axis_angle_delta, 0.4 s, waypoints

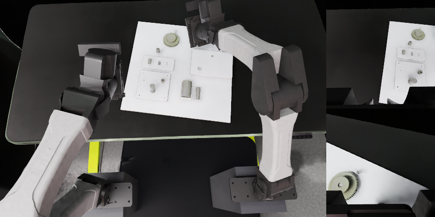R 538 -91 31, 65 20 -73, 29 -96 0, 40. L 295 188 160, 70 1 -71, -1 -100 -2, 25. Camera -8 54 786, 35 -1 -94, -4 -100 0

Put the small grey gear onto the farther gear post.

right position: 0.1 0.0 0.0; rotation: 0.18 -0.98 -0.09 0.3; gripper: 0.0
left position: 0.0 0.0 0.0; rotation: 0.92 -0.37 0.11 0.1; gripper: 2.5
